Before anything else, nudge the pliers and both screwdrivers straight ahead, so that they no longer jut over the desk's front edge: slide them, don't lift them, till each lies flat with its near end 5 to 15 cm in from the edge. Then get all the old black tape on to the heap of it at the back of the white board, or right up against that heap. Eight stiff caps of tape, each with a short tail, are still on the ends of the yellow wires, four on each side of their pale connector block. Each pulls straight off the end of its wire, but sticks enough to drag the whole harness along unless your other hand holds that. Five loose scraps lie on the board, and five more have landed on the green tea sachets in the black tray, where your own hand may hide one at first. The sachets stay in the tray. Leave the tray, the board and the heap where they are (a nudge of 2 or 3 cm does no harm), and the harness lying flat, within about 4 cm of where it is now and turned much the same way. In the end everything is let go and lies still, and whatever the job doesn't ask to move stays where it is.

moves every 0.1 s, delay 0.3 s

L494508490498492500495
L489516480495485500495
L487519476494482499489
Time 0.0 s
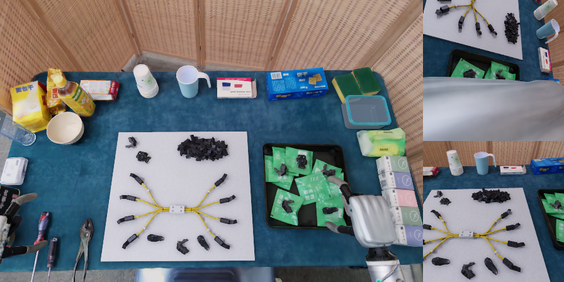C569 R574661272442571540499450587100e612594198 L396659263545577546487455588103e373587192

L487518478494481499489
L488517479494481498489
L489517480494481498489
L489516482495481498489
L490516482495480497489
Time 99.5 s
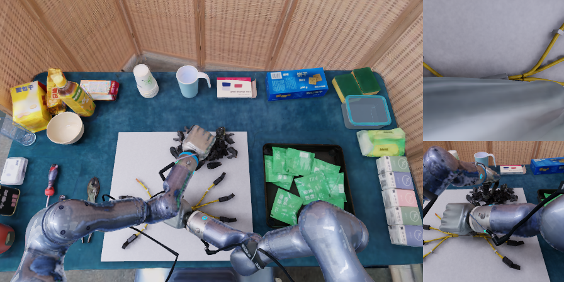C569 R473705274499600501402499520011e552612254 L492702319500600500550500586020e442607258

R501502498 L496476497501500500510
R501502498 L493474491
R501502498 L495483495
R501502498 L498494501
R501502498
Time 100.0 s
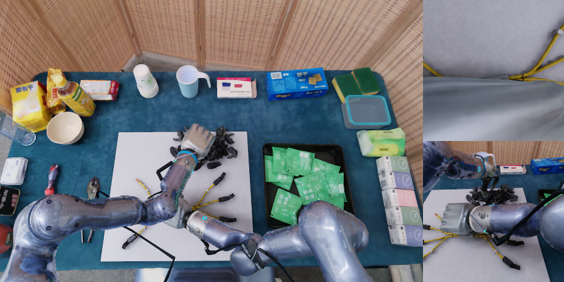C569 R473705274499600501402499520011e552612254 L491695318500600499551500586037e440601259

R501502498
R501502498
R501502498
R501502498
R501502498
R501502498 L490501511500503504521
R501502498 L481502523501505508521
R501501498 L484500520501503506511
R501501498 L485502518500505507522
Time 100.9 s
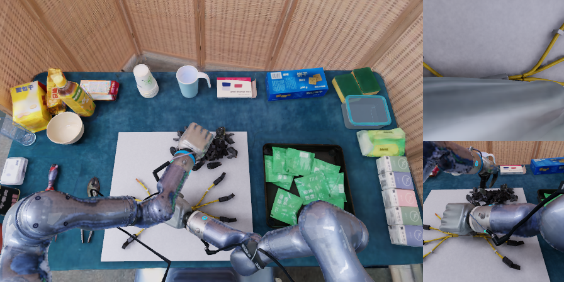C569 R473705274499600501402499520011e552612254 L490692318499600500551501586041e438598260

R501502499 L481505523501508510521
R501502499 L483503520501506507511
R501502498 L484506517501506508516
R501502498 L480509522501508510515
R501501498 L483506519501506508508
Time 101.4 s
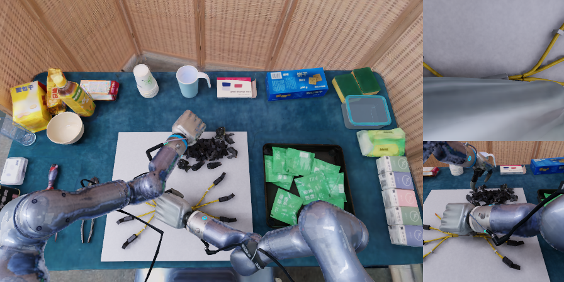C569 R473705274500600501402499520011e552612254 L481693329485599503558507581071e438597260

R501502498 L486514514501507508500
R501502499 L486523515502509510500
R501502499 L488524509501507508500
R501501498 L496522501500505505500
R501501498 L500513494500502503500
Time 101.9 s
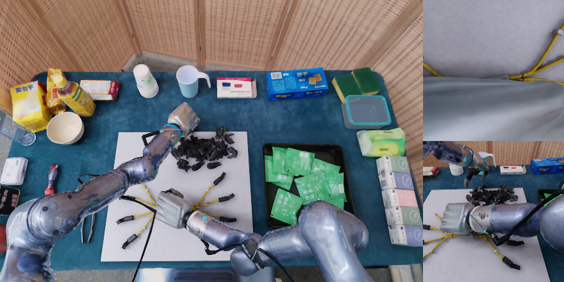C569 R473705274500600501402499520011e552612254 L473698339471595509567514573083e439603259

R501502499 L500504490
R501502499 L500498491
R501501498 L499497493
R501501498 L499498492
R501502499 L500499491
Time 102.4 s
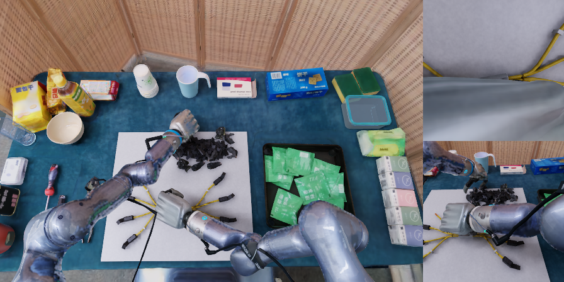C569 R473705274500600501402499520011e552612254 L472705338465593511570518570083e440610257

R501502499 L500500495
R501501498
R501501498 L499498504
R501502499 L498496507
R501502499 L498488505
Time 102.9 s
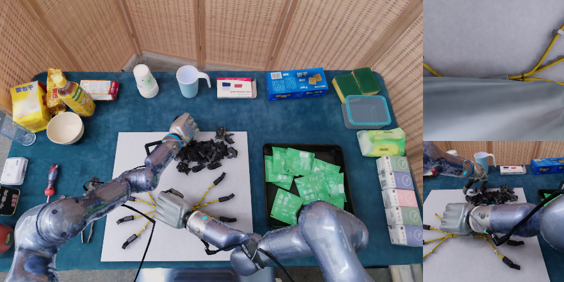C569 R473705274500600501402499520011e552612254 L472704334465593511569518570083e439607258

R501501498 L500481501
R501501498 L500474502
R501502499 L499471501
R501502499 L499482501
R501501498 L498494502
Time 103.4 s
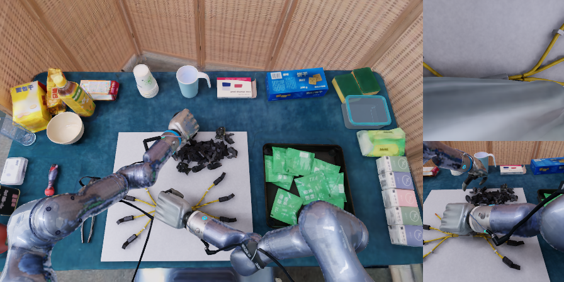C569 R473705274500600501402499520011e552612254 L472699336465593511570518570083e439602259

R501501498
R501502499
R501502499
R501501498
R501501498
R501502499
R501502499
R501501498
R501501498 L492499488500496498495
R501502499 L484497476499493496495
R501502499 L479496472499490495489
R501501498 L478494475500488495489
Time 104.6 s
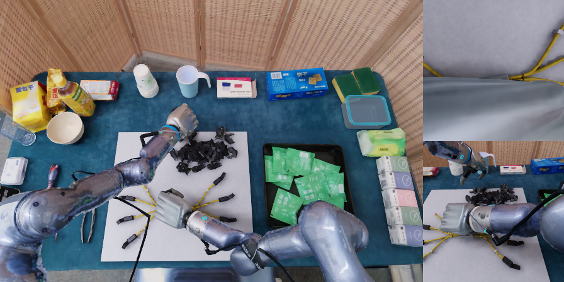C569 R473705274500600501402499520010e552612254 L472693336465593511569518570083e438595260

R501501498 L486496485500493497494
R501502499 L486497485501492496489
R501502499 L483497478501489494489
R501501498 L487500483500493497500
R501501498 L486499485500492497489
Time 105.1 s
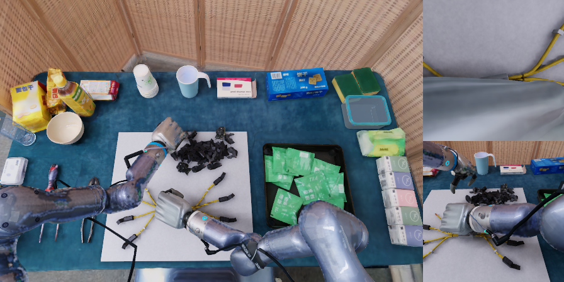C569 R473705274500600501402499520010e552612254 L464693323470595504560515578073e431590260

R501502499 L482499478500489494495
R501502499 L486501483500492496496
R501501498 L486499485501492497495
R501501498 L483500477501489494489
R501502499 L486502482501492496491
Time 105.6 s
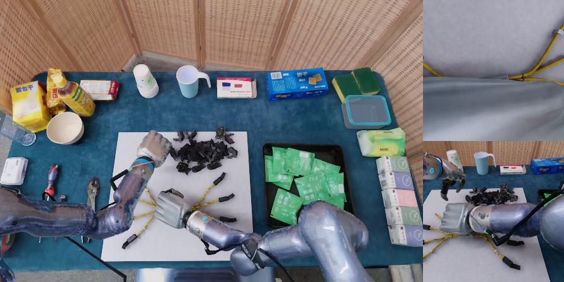C569 R473705274500600501402499520010e552612254 L455693311479598499547511588051e424591259

R501502499 L486500484502492497494
R501501498 L484501476501490495500
R501501498 L486502481500493497500
R501502499 L487502484502493497500
R501502499 L484503477502491494500
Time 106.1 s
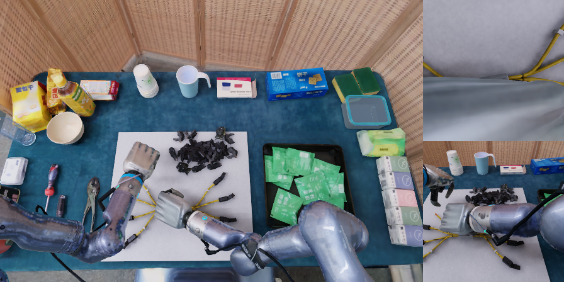C569 R473705274500600501402499520010e552612254 L448693301487599498533506594037e418594257

R501501498 L486504481500493497500
R501501498 L486504484501493498500
R501501499 L485506477502491495500
R501502499 L487506481501494497500
R501502499 L491509489502496498500
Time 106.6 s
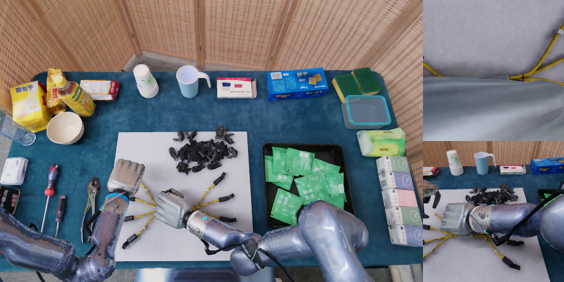C569 R473705274500600501402499520010e552612254 L441695292493600497521504598036e413600254

R501501498 L492515490502494497500
R501501498 L492519491500496499500
R501501499 L498515498
R501501499 L501512501
R501501499 L501511500
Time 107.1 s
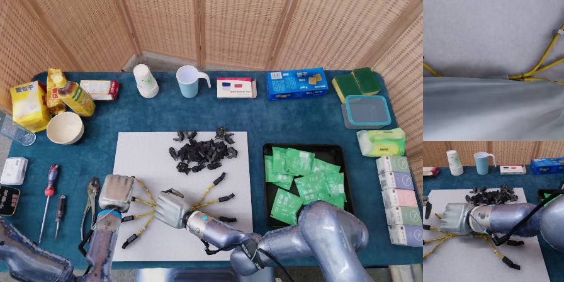C569 R473705274500600501402499520010e552612254 L436701283500600499510501600036e409610250

R501501499 L500508500500500500495
R501502499 L500506500500500500495
R501501499 L500503500500499500489
R501501498 L500501500500499500489
R501501498 L499500501500500500489
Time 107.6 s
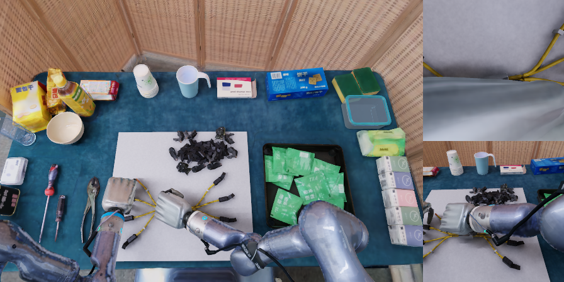C569 R473705274500600501402499520010e552612254 L435707283500600500509500600032e409615249

R501501499 L498500501501500500491
R501502499 L491500502501500500493
R501502499 L484499503500500500495
R501501499 L477498504500500500495
R501501499 L475497504500500500495
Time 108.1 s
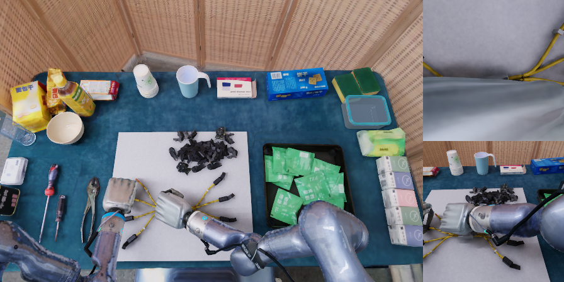C569 R473705274500600501402499520010e552612254 L436708283500600500509500600014e410616248

R501502499 L482487503501500501505
R501502499 L491478502
R501501499 L498476501
R501501499 L498474503
R501501499 L499485502
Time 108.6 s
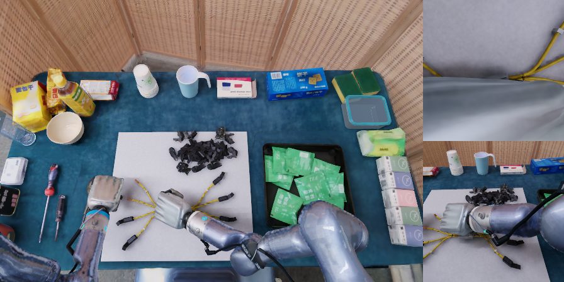C569 R473705274500600501402499520010e552612254 L426704284500600500509500600014e403609247

R502501499 L500495502
R502501499
R501501499
R501502499
R502502500
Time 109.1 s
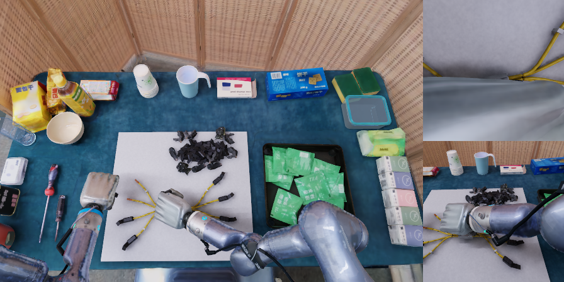C569 R473705274500600501402499520010e552612254 L425697284500600500509500600013e401603248

R501501499
R501501499
R501501499 L513498507
R501501499 L525495515500502500500
R502501499 L520496512
R502501499 L518498512
R501501500 L524499515499502500500
R501502500 L523497513
R501501499 L520499512
R501501499 L525500516500502500500
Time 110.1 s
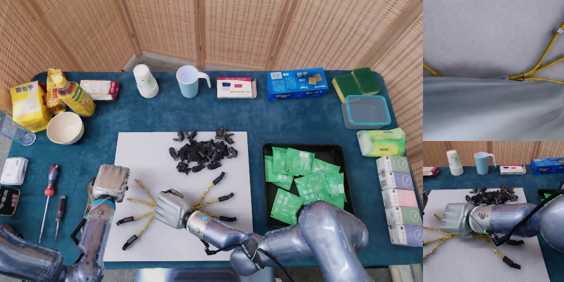C569 R473705274500600501402499520010e552612254 L435695290499600500512500599013e407602252

R501501499 L522499512
R501501499 L520501512500502500500
R501501499 L525502516499502501500
R501501499 L522500512
R501501499 L521501511500502499500
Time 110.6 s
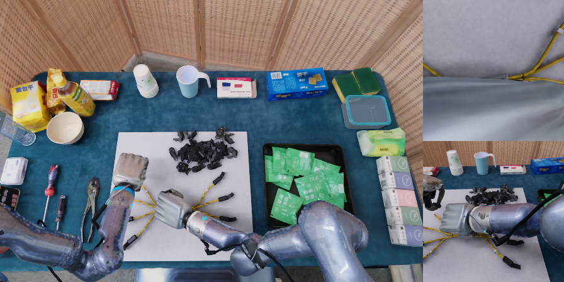C569 R473705274500600501402499520010e552612254 L446695297500600500516500599013e415601255

R501501499 L525502516500502500500
R501501499 L522500513
R501501500 L521501511500502499500
R501501500 L525503515500503500500
R501501499 L522501512
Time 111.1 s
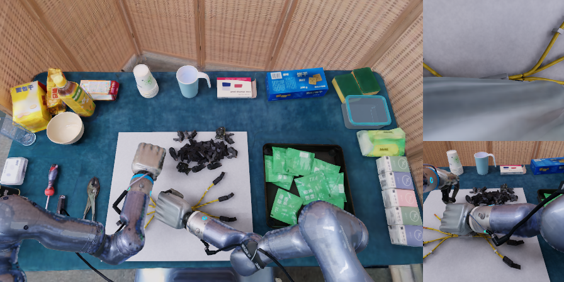C569 R473705274500600501402499520010e552612254 L458695305500600500520500598013e423602258

R501501499 L521503511
R501501499 L525505516499502500500
R501501499 L522503511
R501501499 L520507510
R501501499 L523511514500501500500
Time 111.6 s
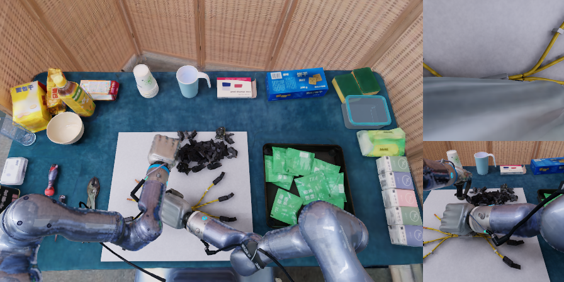C569 R473705274500600501402499520010e552612254 L469696312499600500523500597013e431603258

R501501499 L519507509
R501501499 L508509503
R501501500 L503513503
R501501500 L503509501500500500518
R501501499 L501503500500501500518
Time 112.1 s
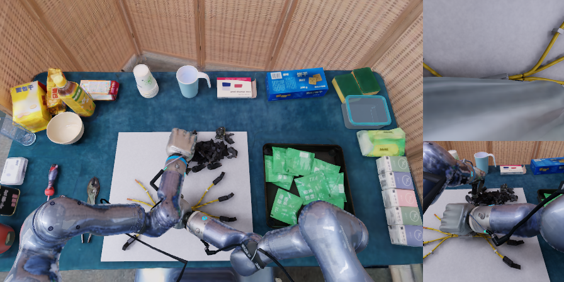C569 R473705274500600501402499520010e552612254 L479699318500600500526500597013e439606258

R501501499 L500498501500500500509
R501501499 L499498501
R501501499 L499491500500500500519
R501501499 L499483500500500500519
R501501499 L498476496501500500511
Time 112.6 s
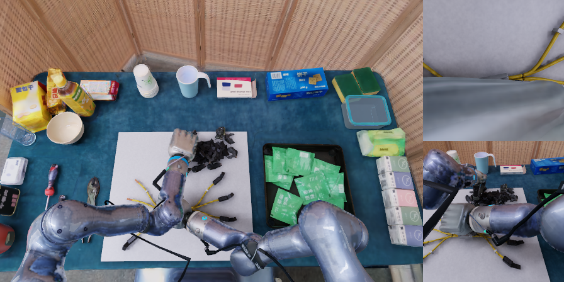C569 R473705274500600501402499520010e552612254 L480702318500600500526500597020e440608257

R501501499 L496474490501499500505
R501501500 L497484493
R501501500 L498494500
R501501499
R501501499
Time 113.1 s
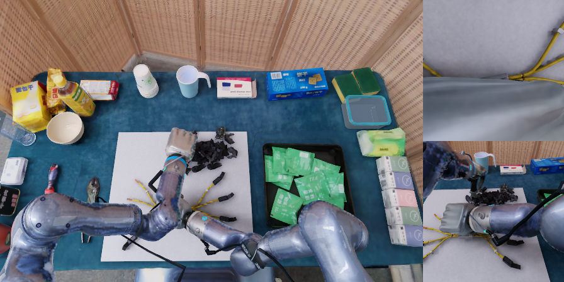C569 R473705274500600501402499520010e552612254 L480693315500600500526500597036e438602259

R501501499
R501501499
R501501499
R501501499
R501501499 L492501512499505503519
R501501499 L484502524499510506519
R501501499 L478504532500512508527
R501501500 L480507530499513509521
R501501500 L489505516499508505512
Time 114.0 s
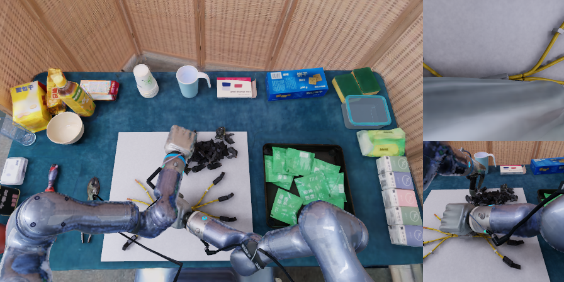C569 R473705274500600501402499520010e552612254 L478692318497600499531502595048e437600259

R501501499 L489505516500509505514
R501501499 L485509523499513508513
R501501499 L482517523500513509508
R501501499 L489525515500513508500
R501501499 L496526503499510506500
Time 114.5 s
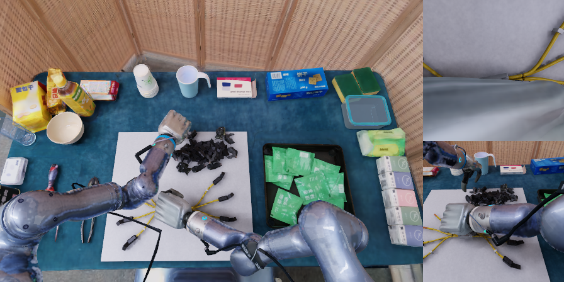C569 R473705274500600501402499520010e552612254 L470694331484599501548507587075e433600259

R501501499 L499519499500506504500
R501501499 L501510495500503502500
R501501499 L500505491
R501501499 L499501491
R501501500 L498500492
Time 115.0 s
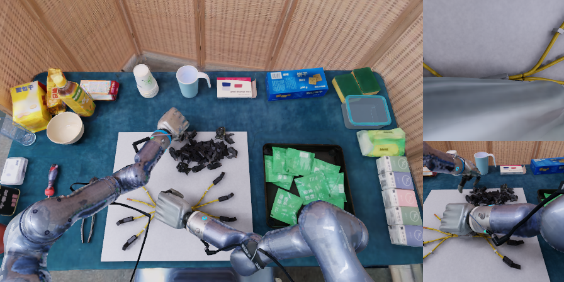C569 R473705274500600501402499520010e552612254 L466703336474596505561512579078e432608257

R501501500 L499500492
R501501499 L498501492
R501501499 L497501496
R501501499 L498501499
R501501499 L498498504
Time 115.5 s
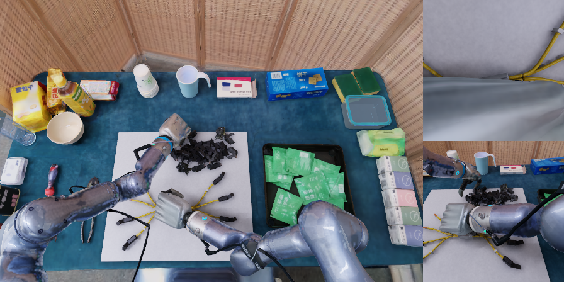C569 R473705274500600501402499520010e552612254 L467704332474596505561512578078e431607258

R501501499 L498496506
R501501499 L499488505
R501501499 L500481501
R501501499 L500475500
R501501499 L498473500
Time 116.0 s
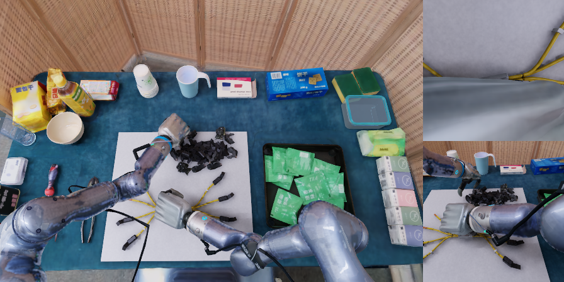C569 R473705274500600501402499520010e552612254 L466703332474596505561512578078e431605258

L498483501
L499495501
hold
hold
hold
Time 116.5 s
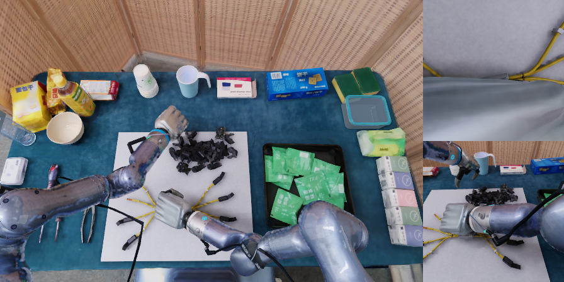C569 R473705274500600501402499520010e552612254 L466692333474596506561512578078e430595259

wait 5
L494499487500495499495
L488497474499491498495
L483496469499488498490
L480494472500485498495
L487497483500490498500
L488497483500490498495
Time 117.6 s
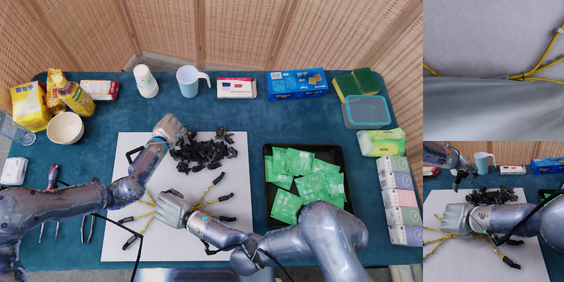C569 R473705274500600501402499520010e552612254 L464693325475597502555513582076e428593259

L485497475499487497489
L489499481499491498491
L488499482500490498489
L486500474500486497491
L489502480500490498500
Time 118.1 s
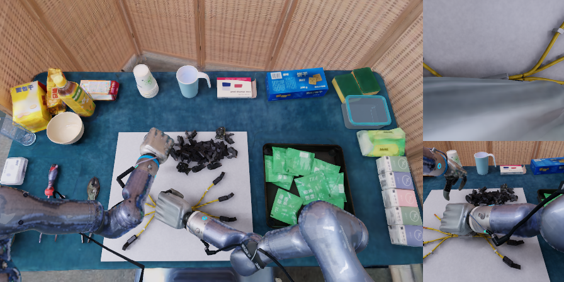C569 R473705274500600501402499520010e552612254 L458692312479598495538513592064e426591259

L489501481500489498492
L486500474500486497495
L490502479499490498500
L489501481500490498495
L487500474501486497489
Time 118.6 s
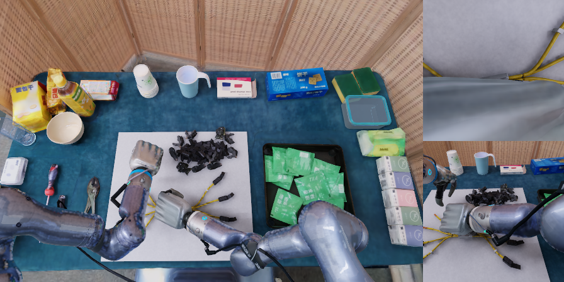C569 R473705274500600501402499520010e552612254 L452692301485599492520511597046e426594259

L489502479500490498493
L489501480500490498500
L486501474501486497500
L489502479500490499500
L489503480500491499500
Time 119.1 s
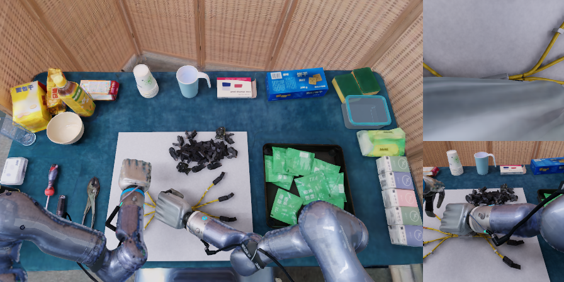C569 R473705274500600501402499520010e552612254 L447693290491599489501511599036e425599258

L487504474501487497500
L489504479500491498500
L489504481501492499500
L487506475502488498500
L490506479500492499500
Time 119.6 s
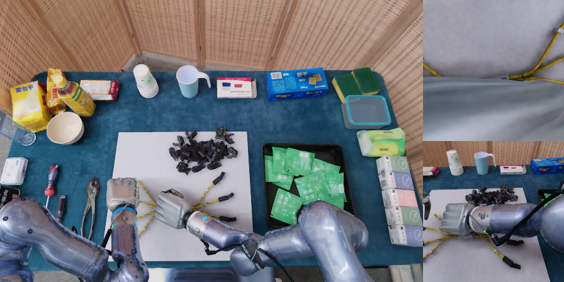C569 R473705274500600501402499520010e552612254 L441695277498599488482511598036e424607256

L492509487500494499500
L493515487501492498500
L495518490500494499500e506512496
L498517498e508506499
L499513501
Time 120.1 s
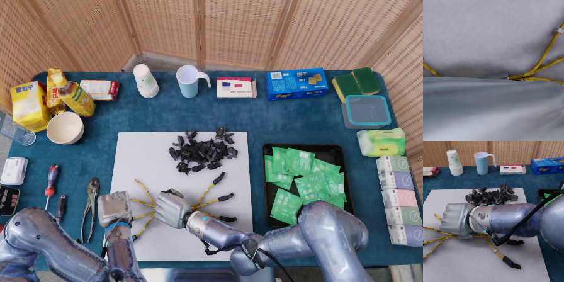C569 R473705274500600501402499520010e552612254 L437699268503599490468511594036e424615254

L500511500
L500508501501500500495
L500507500501500500495
L500504500500500500489
L500502501500500500489e504497502
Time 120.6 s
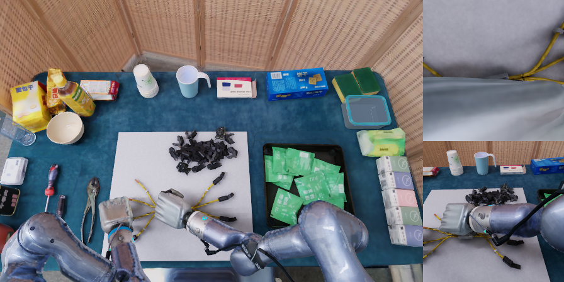C569 R473705274500600501402499520010e552612254 L436706267503599490465511593035e426619252

L500501501500500500489e505496503
L499500501500500500491
L491499499501499500493
L484499496501499500495
L478498494500500500495
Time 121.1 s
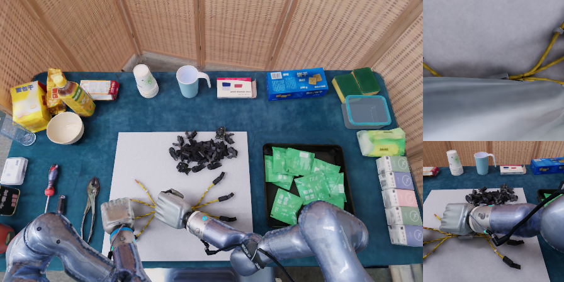C569 R473705274500600501402499520010e552612254 L436707266503599490465511593015e427619252

L476496494500500500495
R501501500 L482487497500500501505
L491479499
L496475501
L497474501
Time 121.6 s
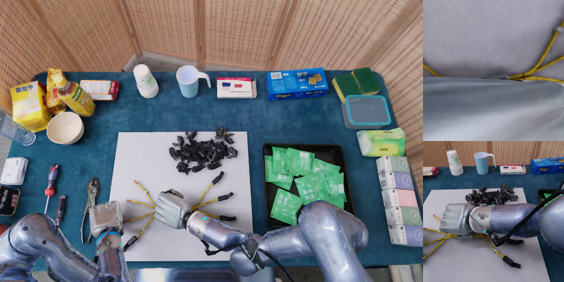C569 R473705274500600501402499520010e552612254 L428706264504599490465511593013e421617252

L498485501e504487506
L499495501e506494504
hold
hold
hold
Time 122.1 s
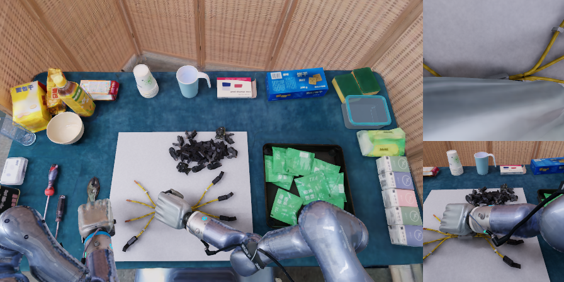C569 R473705274500600501402499520010e552612254 L426697264504599490465511593013e420610254

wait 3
L510498511500501500500
L520495522500503500500
L517496518
L516496517501502499500
L519495522500503500500
L517495519
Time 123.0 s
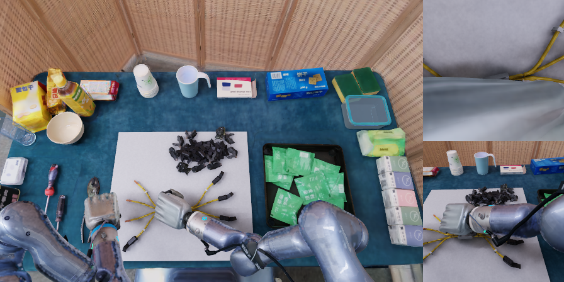C569 R473705274500600501402499520010e552612254 L430696268503599489467511594013e422608256

L517497518500502499500
L521498522500504500500
L518497520501503499500
L517499518500503500500
L520499523500504500500
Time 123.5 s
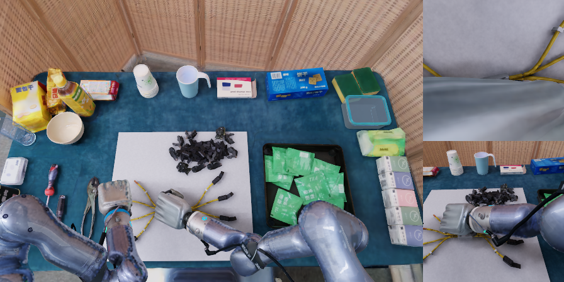C569 R473705274500600501402499520010e552612254 L438694276502599489472511595013e426603258

L519498518501503499500
L517499518500503500500
L521500523500504500500
L519500518500503499500
L518500517500504499500
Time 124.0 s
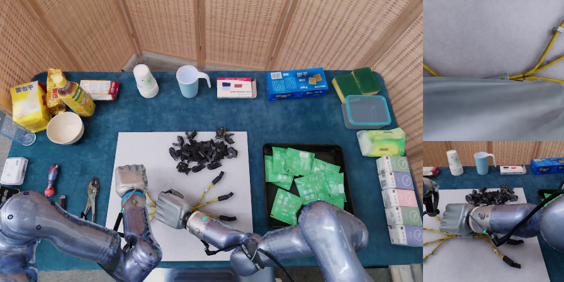C569 R473705274500600501402499520010e552612254 L448693287502599490478510597013e431599259

L521500522500505500500
L518499518500503499500
L519501517500503499500
L521501522500504500500
L519500517500503499500
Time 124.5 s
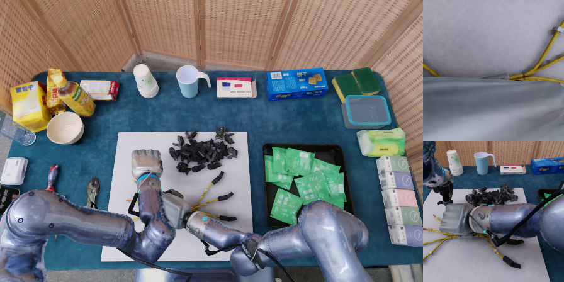C569 R473705274500600501402499520010e552612254 L457692298501600490486510598013e436598260

L518502517500503499500
L521503522499504500500
L519501517500503499500
L519503516500503499500
L522506522500504500500
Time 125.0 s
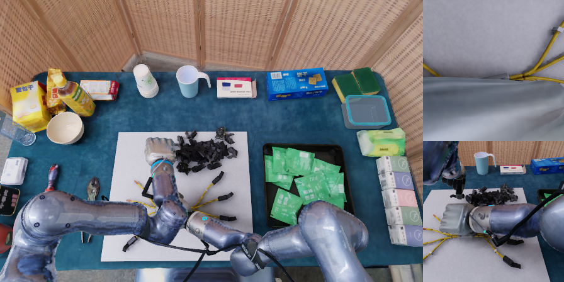C569 R473705274500600501402499520010e552612254 L466693309500599490492510599013e441598259

L518503517
L518507515499502499500
L520510521499503500500
L517506514
L509510504
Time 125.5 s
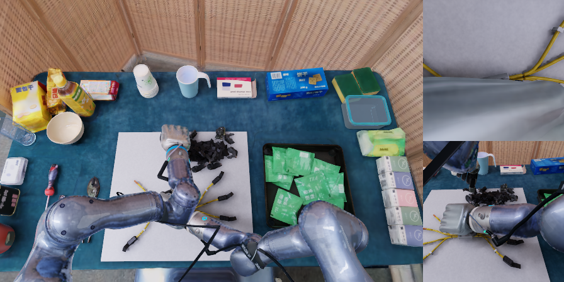C569 R473705274500600501402499520010e552612254 L475694318500600490497510599013e448601258

L504514504
L504510501500500500518
L503503499500500500518
L500499500500500500509
L499498500
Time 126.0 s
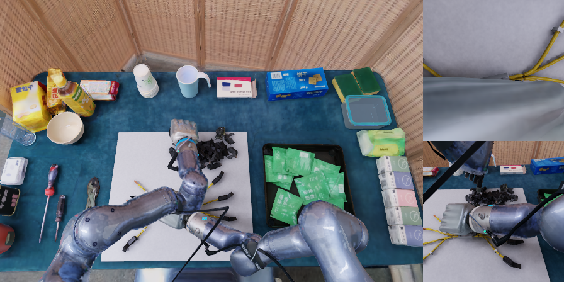C569 R473705274500600501402499520010e552612254 L481699324500599490500510599014e455607255

L499491500500500500520
L498483500500499500520
L498477495500499500510
L499475489
L499484493
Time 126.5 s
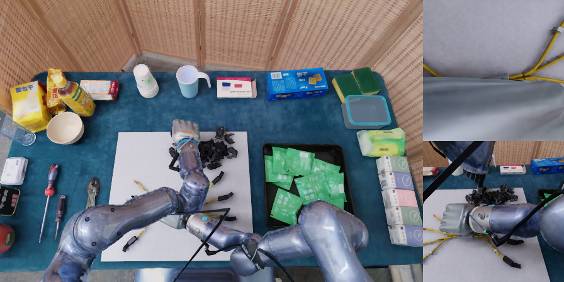C569 R473705274500600501402499520010e552612254 L482697324500599489501511599032e454606255

L498494499
hold
hold
hold
hold
